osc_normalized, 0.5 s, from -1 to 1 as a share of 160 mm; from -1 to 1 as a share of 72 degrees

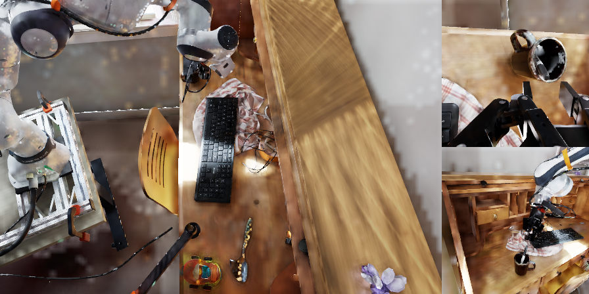R 663 70 147, -8 55 -83, 40 78 48, 38. Camera 391 -693 1015, 19 41 -89, 90 -44 -1

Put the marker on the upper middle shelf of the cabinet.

[-0.003, -0.001, 0.003, 0.000, 0.000, 0.000, 0.14]
